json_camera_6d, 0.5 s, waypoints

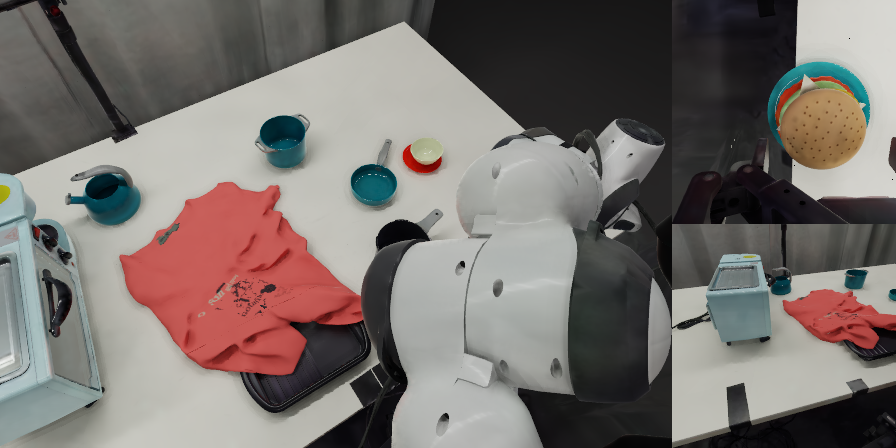R 414 85 875, -5 63 77, -55 -66 51, 88. Camera 871, 0 -51 -86
{"arm": {"position": [0.414, 0.085, 0.875], "rotation": [-0.835, 0.395, -0.383, -0.548, -0.664, 0.508], "gripper": 0.088}}

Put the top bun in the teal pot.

{"arm": {"position": [0.414, 0.094, 0.890], "rotation": [-0.833, 0.382, -0.400, -0.549, -0.656, 0.518], "gripper": 0.088}}
